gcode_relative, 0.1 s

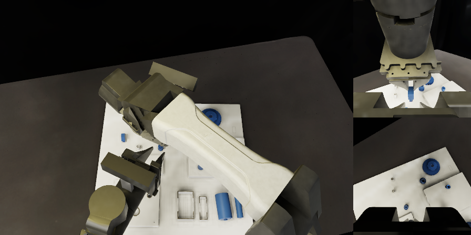R 409 -34 123, 39 -33 -86, -63 -78 2, 9. L 372 -9 115, 76 -64 -12, -64 -77 0, 27. Camera 141 20 744, 44 -14 -89, -25 -97 3

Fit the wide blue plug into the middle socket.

T1 G91 G1 X0.0 Y0.0 Z0.0 A0.0 B0.0 C0.0 S0.0
T2 G91 G1 X2.7 Y-2.0 Z-0.4 A0.0 B0.0 C0.0 S26.5
